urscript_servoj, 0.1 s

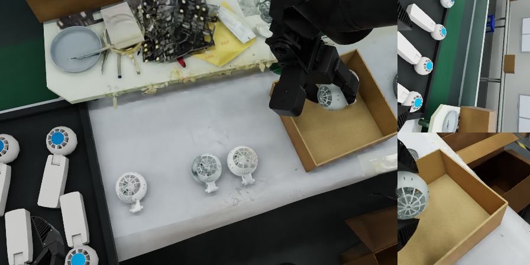R joints 42 -149 -6 -101 -33 -9 74, 327 -395 105, -49 -32 -81, 69 43 -58, 62. L joints 3 7 8 -156 15 77 -3, 474 224 200, 94 -14 -30, -14 -99 2, 94. Camera 233 21 889, 24 -19 -95, -61 -79 0
servoj([0.7331, -2.5926, -0.1051, -1.7547, -0.5798, -0.1637, 1.2875]) # right
rq_move(87) # right
servoj([0.0449, 0.1292, 0.1470, -2.7264, 0.2648, 1.3373, -0.0439]) # left
rq_move(0) # left

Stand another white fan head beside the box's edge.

servoj([0.6995, -2.5973, -0.1104, -1.7633, -0.5965, -0.1705, 1.3125]) # right
rq_move(126) # right
